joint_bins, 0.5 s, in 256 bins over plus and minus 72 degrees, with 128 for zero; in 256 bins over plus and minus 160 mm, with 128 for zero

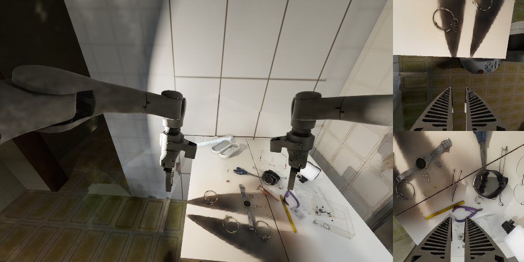R joints 44 -54 -110 -89 17 -66 73, 490 -376 101, -15 -11 -98, 84 -53 -7, 29. L joints -44 24 112 -82 -24 52 -78, 482 135 98, -22 10 -97, -97 2 23, 29. Base. Camera 48 26 648, 84 0 -54, 0 -100 1

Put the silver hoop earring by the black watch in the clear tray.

123 137 136 158 193 105 72 63 128 128 128 128 128 128 128 62 128 128 128
